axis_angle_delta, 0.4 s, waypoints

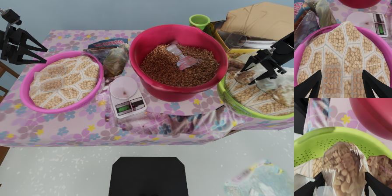R 539 -384 160, -11 44 -89, 96 26 1, 55. L 577 407 229, 24 -63 -74, -94 -35 0, 63. Base. Camera 219 24 529, 51 -1 -86, 0 -100 1

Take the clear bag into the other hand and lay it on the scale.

right position: -0.3 1.7 2.9; rotation: 0.65 0.10 0.75 0.6; gripper: 5.0
left position: 0.0 0.0 0.0; rotation: 0.42 0.68 0.60 0.2; gripper: 6.5
base: 0.0 0.0 0.1
